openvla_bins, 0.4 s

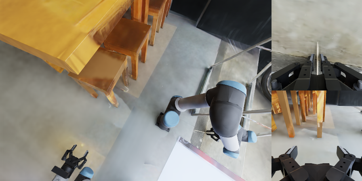R -368 393 731, 36 -67 65, 92 35 -14, 85. L 658 383 975, -42 25 87, -23 90 -37, 13. Camera 1071, 0 -38 -92

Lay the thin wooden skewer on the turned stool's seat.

128 128 128 128 128 128 255 128 128 128 128 130 127 0
